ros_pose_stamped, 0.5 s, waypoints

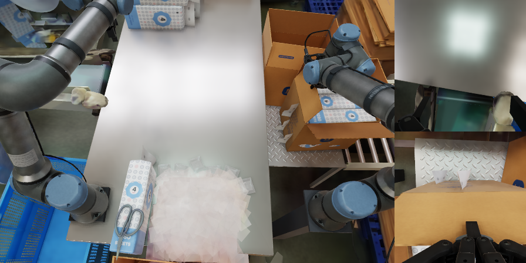R 516 -462 444, 0 0 -100, 100 5 0, 1. L 659 402 595, 0 0 -100, -99 -15 0, 88. Camera -201 27 1415, 44 2 -90, 3 -100 -1
right_pose: {position: {x: 0.5159, y: -0.4625, z: 0.4436}, orientation: {x: -0.690, y: -0.724, z: 0.000, w: 0.000}}
right_gripper: {position: 0.0007}
left_pose: {position: {x: 0.6595, y: 0.4016, z: 0.5951}, orientation: {x: -0.760, y: 0.650, z: -0.001, w: 0.001}}
left_gripper: {position: 0.0876}

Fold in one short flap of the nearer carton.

right_pose: {position: {x: 0.5168, y: -0.4914, z: 0.4250}, orientation: {x: -0.689, y: -0.724, z: 0.001, w: 0.001}}
right_gripper: {position: 0.0002}
left_pose: {position: {x: 0.6595, y: 0.4016, z: 0.5952}, orientation: {x: -0.760, y: 0.650, z: -0.002, w: 0.001}}
